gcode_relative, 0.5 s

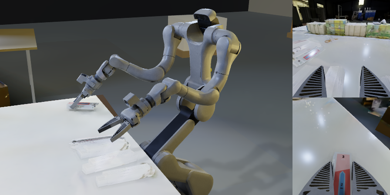R 367 -490 31, 53 -43 -73, -59 -80 4, 55. L 522 231 151, 92 1 -40, 1 -100 -1, 99. Base. Camera 1160 1428 816, -55 -77 -34, -81 58 0

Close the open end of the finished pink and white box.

T1 G91 G1 X2.8 Y17.2 Z32.5 A10.4 B-9.2 C7.8 S49.7
T2 G91 G1 X-47.0 Y-24.0 Z2.7 A-0.6 B-1.8 C-1.7 S24.8
